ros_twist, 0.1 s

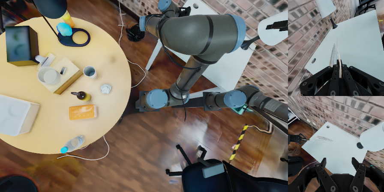R 371 -335 423, 48 0 -88, 0 -100 0, 88. L 586 5 132, 13 -80 -59, -88 18 -44, 3. Camera -64 464 880, 12 -16 -98, -1 -99 16

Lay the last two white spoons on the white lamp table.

right_twist: {linear: {x: 0.000, y: 0.000, z: 0.000}, angular: {x: 0.00, y: 0.00, z: 0.00}}
right_gripper: {position: 0.088}
left_twist: {linear: {x: 0.009, y: -0.100, z: -0.146}, angular: {x: -0.05, y: 0.04, z: 0.02}}
left_gripper: {position: 0.000}
